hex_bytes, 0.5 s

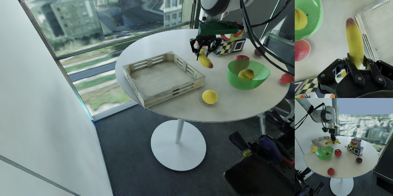R 235 370 626, -1 100 -1, -100 -1 5, 36. Camera 448, -6 71 70, 100 8 0

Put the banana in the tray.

A2BE0074F80F8003A6FFE
